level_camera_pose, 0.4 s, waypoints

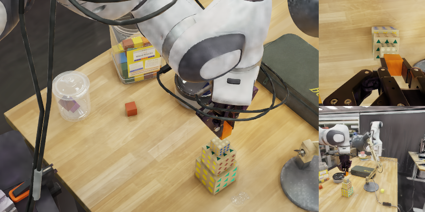R 128 795 577, 0 100 0, 81 1 58, 25. Camera 1000, 0 78 62, 100 0 0
R532699394500600500581501558025

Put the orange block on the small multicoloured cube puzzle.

R532706394500600500581500558042
